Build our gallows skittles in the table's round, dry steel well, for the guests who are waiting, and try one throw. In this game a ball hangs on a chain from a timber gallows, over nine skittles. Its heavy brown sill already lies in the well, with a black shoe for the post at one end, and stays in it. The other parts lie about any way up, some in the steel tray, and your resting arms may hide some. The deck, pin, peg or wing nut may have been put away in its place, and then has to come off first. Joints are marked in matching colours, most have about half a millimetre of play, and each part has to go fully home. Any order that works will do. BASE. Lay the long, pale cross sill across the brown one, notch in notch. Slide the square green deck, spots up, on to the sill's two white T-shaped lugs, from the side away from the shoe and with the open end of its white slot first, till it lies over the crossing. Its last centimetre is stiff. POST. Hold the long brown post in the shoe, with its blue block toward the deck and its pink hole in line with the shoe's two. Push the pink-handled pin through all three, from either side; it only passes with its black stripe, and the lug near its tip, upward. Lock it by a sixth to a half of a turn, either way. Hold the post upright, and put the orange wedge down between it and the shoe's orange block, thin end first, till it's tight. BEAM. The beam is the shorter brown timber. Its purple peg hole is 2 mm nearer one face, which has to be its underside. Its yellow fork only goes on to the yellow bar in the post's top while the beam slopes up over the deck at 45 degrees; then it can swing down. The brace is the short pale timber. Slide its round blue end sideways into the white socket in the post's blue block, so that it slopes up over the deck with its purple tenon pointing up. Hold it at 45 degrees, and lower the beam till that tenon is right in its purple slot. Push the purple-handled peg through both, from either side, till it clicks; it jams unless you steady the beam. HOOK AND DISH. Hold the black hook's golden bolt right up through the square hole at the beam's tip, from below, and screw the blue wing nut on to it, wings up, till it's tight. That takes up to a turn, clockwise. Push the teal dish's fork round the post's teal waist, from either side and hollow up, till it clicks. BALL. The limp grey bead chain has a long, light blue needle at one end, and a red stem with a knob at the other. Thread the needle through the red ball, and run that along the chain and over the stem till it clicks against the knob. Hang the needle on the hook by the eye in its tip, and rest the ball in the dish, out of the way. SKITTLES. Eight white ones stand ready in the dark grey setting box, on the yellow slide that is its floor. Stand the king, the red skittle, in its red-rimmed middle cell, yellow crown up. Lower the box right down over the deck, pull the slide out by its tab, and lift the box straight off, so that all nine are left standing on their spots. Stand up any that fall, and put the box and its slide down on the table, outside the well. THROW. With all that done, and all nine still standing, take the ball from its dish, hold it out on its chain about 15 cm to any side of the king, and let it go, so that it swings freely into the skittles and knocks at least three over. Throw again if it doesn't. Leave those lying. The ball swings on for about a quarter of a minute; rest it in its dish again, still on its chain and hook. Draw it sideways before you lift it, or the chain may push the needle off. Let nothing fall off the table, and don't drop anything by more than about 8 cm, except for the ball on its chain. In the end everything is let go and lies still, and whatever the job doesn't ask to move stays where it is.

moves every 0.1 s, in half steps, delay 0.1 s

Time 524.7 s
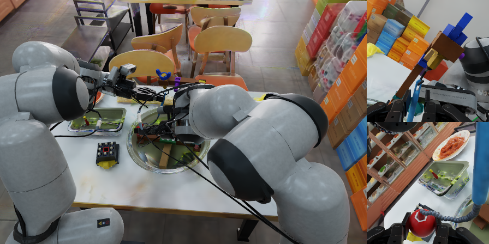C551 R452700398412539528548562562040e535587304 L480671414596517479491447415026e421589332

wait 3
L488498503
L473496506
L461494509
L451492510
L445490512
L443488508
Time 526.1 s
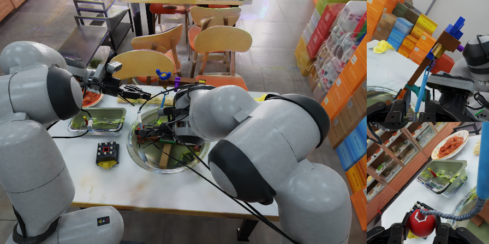C551 R454701395414541530550559564040e537585302 L462673419595527486502450413026e418589331

R564470431508500495490 L401532512501492538500
R569466435510500495490 L401532512499492538500
R573466442510500495490 L401532512497490538500
R574468446510500495490 L401532512497490538500
R578470454510498495490 L399534512497490538511
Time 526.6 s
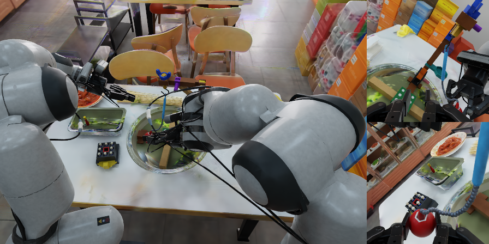C551 R465698387416544533553551567040e546579297 L445679422588548494519456412026e417586328

R579470460512498495490 L399534510497490538511
R577470464512498495490 L401534510497488538510
R578472472513496493490 L401534510497488538500
R580472476513496493490 L401534508497488538500
R580472482511494493490 L403534506497488536500
